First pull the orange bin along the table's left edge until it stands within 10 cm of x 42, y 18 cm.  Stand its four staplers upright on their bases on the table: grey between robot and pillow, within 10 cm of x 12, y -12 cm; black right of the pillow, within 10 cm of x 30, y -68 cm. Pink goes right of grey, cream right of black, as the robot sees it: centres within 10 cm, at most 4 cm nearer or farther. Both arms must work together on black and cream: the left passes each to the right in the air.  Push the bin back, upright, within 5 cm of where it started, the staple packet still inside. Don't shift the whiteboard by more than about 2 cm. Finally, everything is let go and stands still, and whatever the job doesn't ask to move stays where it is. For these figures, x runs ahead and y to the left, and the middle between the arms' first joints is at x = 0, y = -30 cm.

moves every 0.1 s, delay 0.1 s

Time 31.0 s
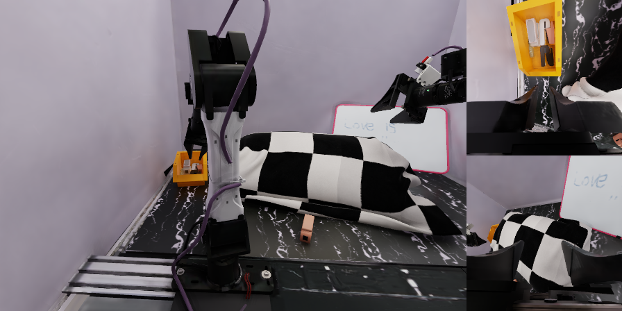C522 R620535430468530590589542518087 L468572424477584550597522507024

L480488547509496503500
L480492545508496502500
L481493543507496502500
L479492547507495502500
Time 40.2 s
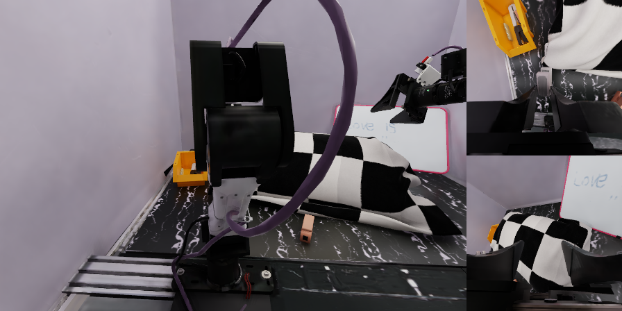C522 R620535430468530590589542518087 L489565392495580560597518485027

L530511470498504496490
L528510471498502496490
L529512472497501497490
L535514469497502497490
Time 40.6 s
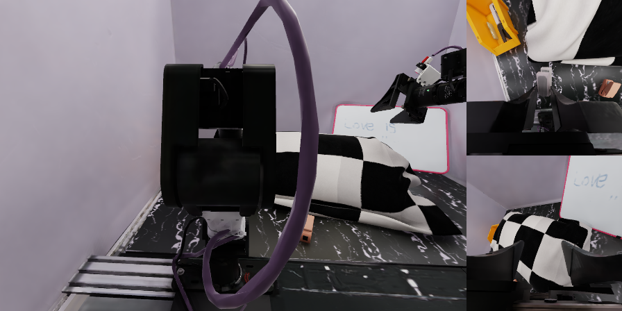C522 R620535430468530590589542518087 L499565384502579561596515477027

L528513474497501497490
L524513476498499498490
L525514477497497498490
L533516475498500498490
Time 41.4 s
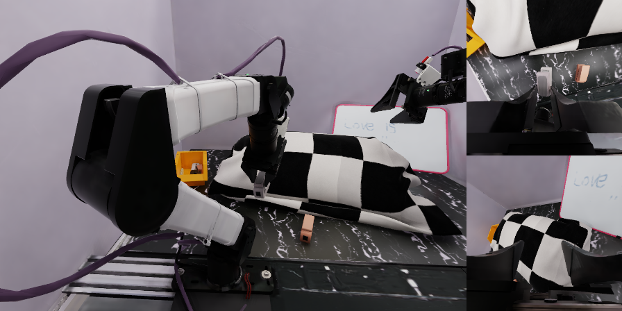C522 R620535430468530590589542518087 L520568370515580558592509463027

L522514483500497499490
L516523488500494500490
L513531491501493500490
L514533491501495500490
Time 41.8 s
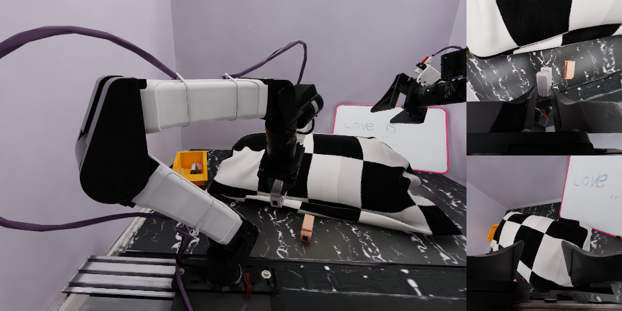C522 R620535430468530590589542518087 L528573364517582555591508459027

L513534496502496498490
L507533503503494498490
L503533506504494498490
L503524506504495498490
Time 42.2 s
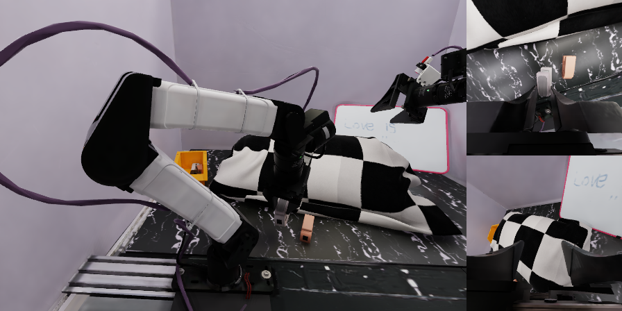C522 R620535430468530590589542518087 L530584361515584553591510459027

L504519507503496501490
L504516507501497505490
L502518506500497508490
L499518504499498509490
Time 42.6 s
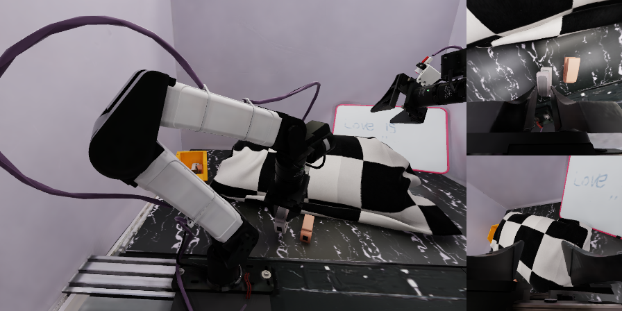C522 R620535430468530590589542518087 L531588362511585551591513460027

L500511504501498505490
L501507504502498503490
L500507504502498504490
L500509504501498507490
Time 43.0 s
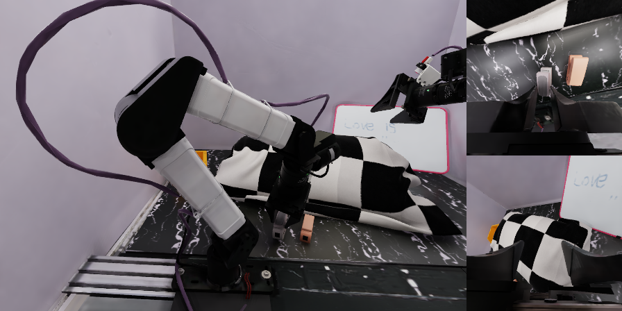C522 R620535430468530590589542518087 L530592361504588548590518460027

L500509504501498507490
L501505504502498505490
L500504503502499502490
L499504501
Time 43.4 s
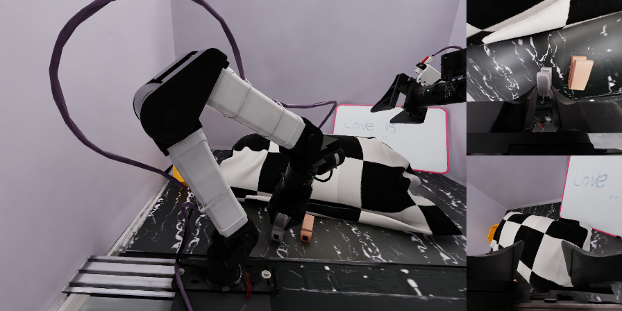C522 R620535430468530590589542518087 L531593362499588547589523460026

L499504500
L499504500
L499504500
L498504500
L498504500
L498504500
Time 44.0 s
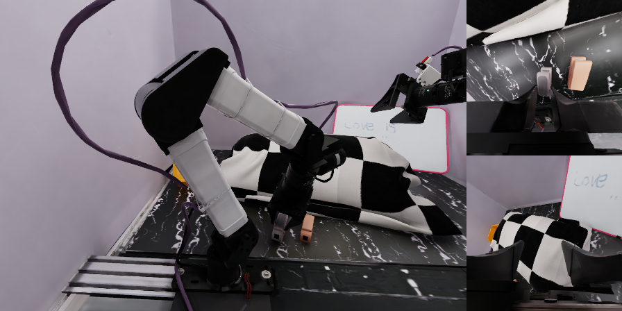C522 R620535430468530590589542518087 L531593362499588547588523459026

L498504500
L497504500
L497504500
L497504500
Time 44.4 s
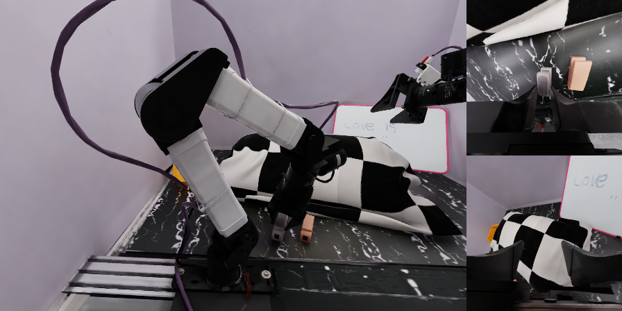C522 R620535430468530590589542518087 L531593362499588548589523460026

L498504500
L498504500
L498504500500498501514
L497504500500499501510
L497504500500499501509
L497500500
L500496501
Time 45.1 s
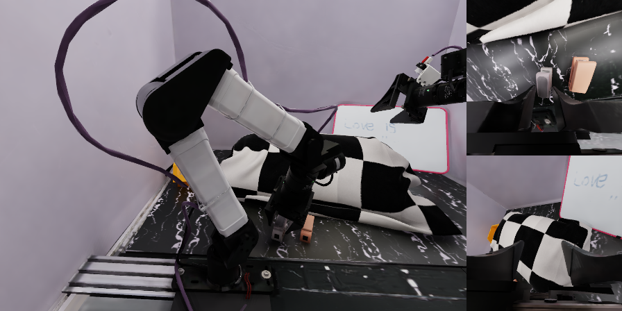C522 R620535430468530590589542518087 L530595362498588548589523461036

L500496501
L500489501503500495500
L501482501506500489500
L501474501509500483500
L498471500509500481500
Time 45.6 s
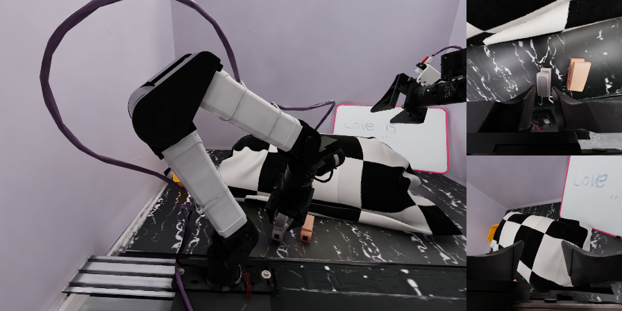C522 R620535430468530590589542518087 L532591363507584553591516462036

L495470498506500488500
L494469497502500496500
L488466499498500502500
L486458504497499503500
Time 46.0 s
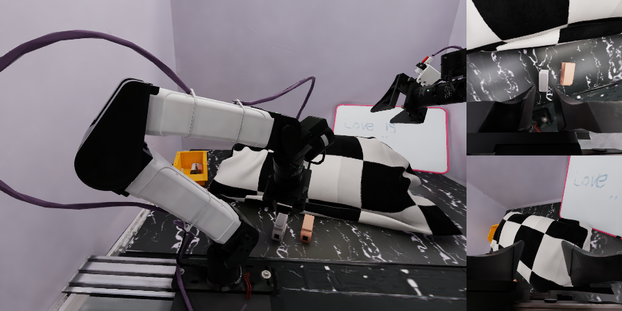C522 R620535430468530590589542518087 L532581363518579558593506463036

L474466511495497502500
L463478513492497503500
L457490513490499503500
L471494505491504502500
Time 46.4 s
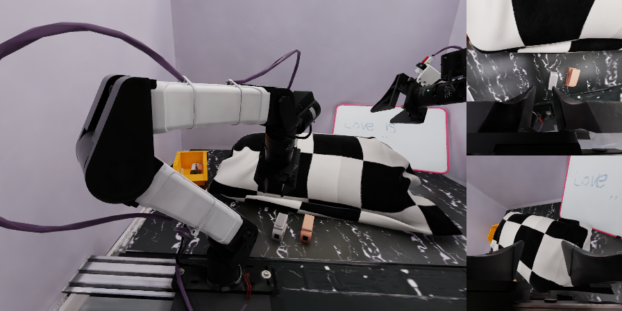C522 R620535430468530590589542518087 L522573370508581558597507477036

L478492506492507500500
L479491509492508499500
L471489516492505499500
L479489513494506498500
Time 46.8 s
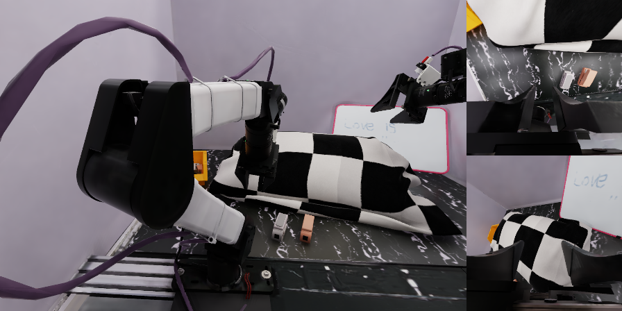C522 R620535430468530590589542518087 L511571374504585552598506482036

L482491513494508498500
L482491515494508497500
L474489521494505497500
L480489518496505497500
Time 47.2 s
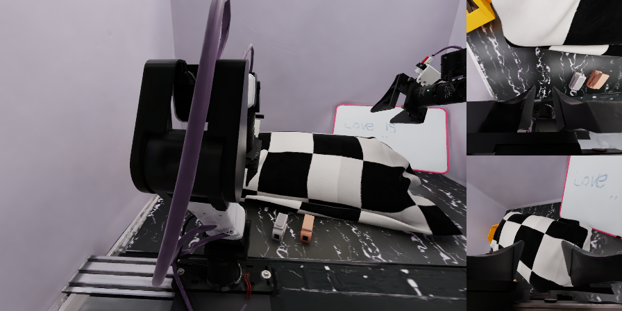C522 R620535430468530590589542518087 L501570379501589545599506486036

L483491519497506497488
L482492521496505497488
L475489527497502497491
L480490524498502497500
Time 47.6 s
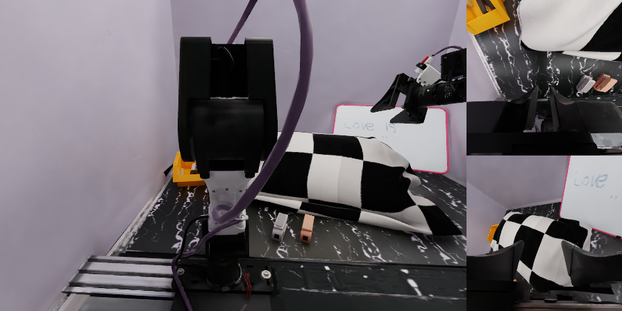C522 R620535430468530590589542518087 L493570385500592539599505488024

L482493524498502497500
L482493527498502497500
L476492534498500497500
L481494527498500497500
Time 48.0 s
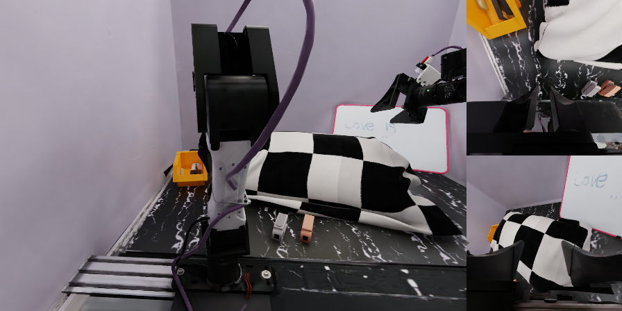C522 R620535430468530590589542518087 L485569393498594534600505492024

L483496527498500497500
L483495529498499498500
L478495537498498498500
L482497528498498498500
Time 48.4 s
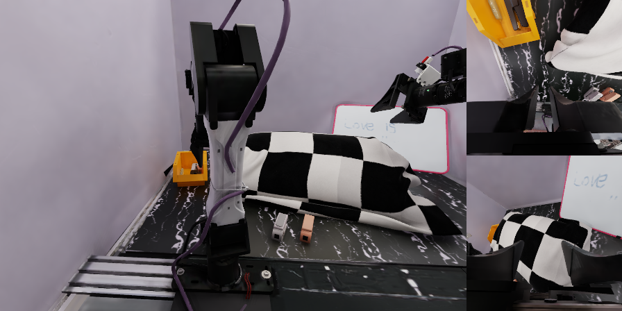C522 R620535430468530590589542518087 L479569403497595531600505496024

L482499525497497498500
L482498526496497498500
L478497535496495499500
L483500527497496498500
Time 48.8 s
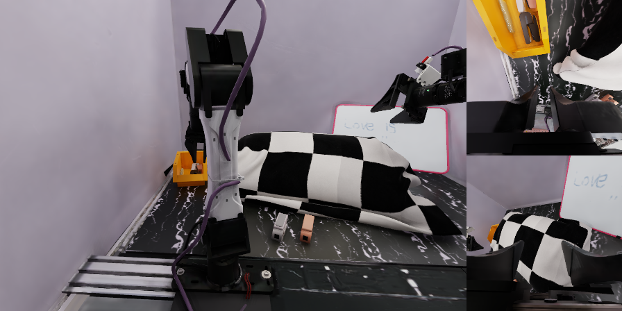C522 R620535430468530590589542518087 L472570413495596528600505500024

L484504523495495498500
L485503521495495497500
L482501527495494498500
L483504524495495497500
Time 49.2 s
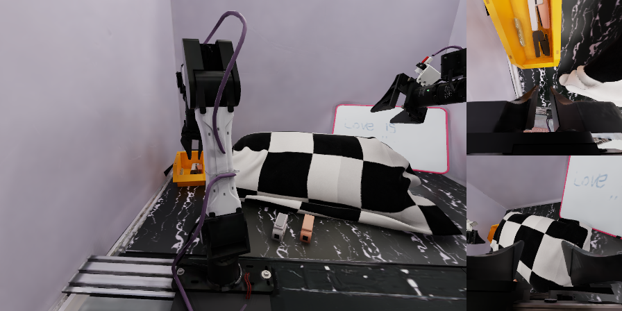C522 R620535430468530590589542518087 L467572423493597524600507504024

L489508513494496497500
L494508507494497496500
L497507503495498496500
L498505504496499496500
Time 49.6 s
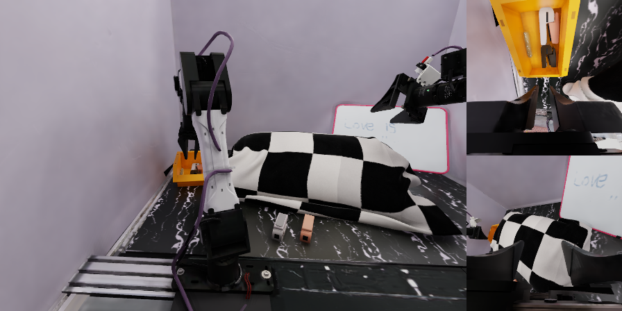C522 R620535430468530590589542518087 L463576428492598518600507507024

L498505503497499496500
L498504503497499496500
L499504502497499496500
L498504502497499496500
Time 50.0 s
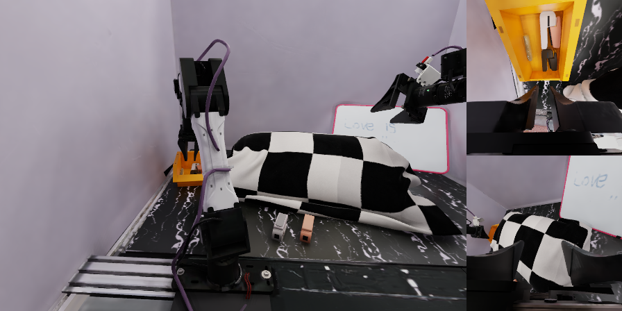C522 R620535430468530590589542518087 L463578431493598516600506507024

L499503501497499496500
L499501500498499496500
L500499498499499496500
L501497497499499497500
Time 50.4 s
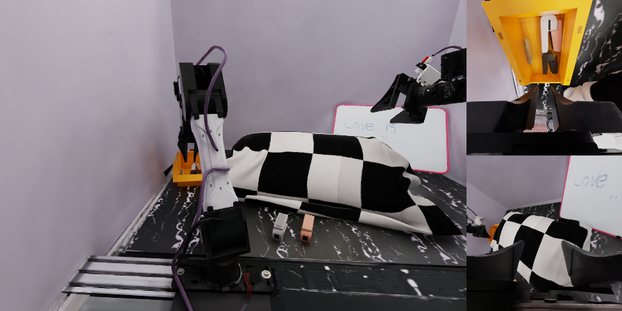C522 R620535430468530590589542518087 L462580432493599514600506507024

L501497497499500497500
L501497497499500497500
L501497497499500497500
L501498498500500497500
L501499498
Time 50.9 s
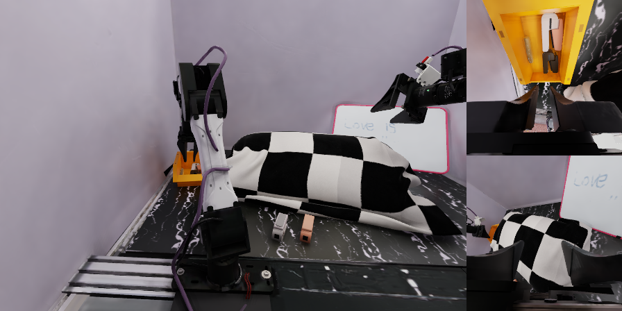C522 R620535430468530590589542518087 L462579431493599513600506508024

L502501499
L503501500
L502501501
hold
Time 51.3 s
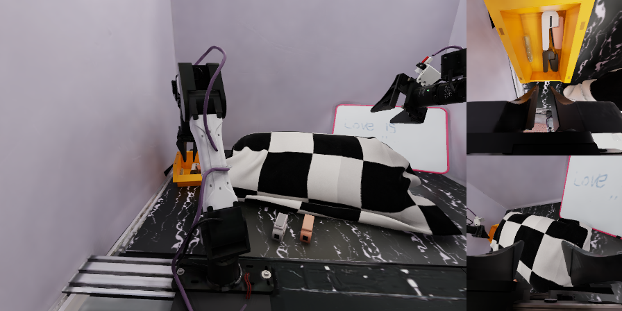C522 R620535430468530590589542518087 L462579431495599513600504508024

hold
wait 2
L500505500499499500500
L501510499498498499500
L501518499496498498500
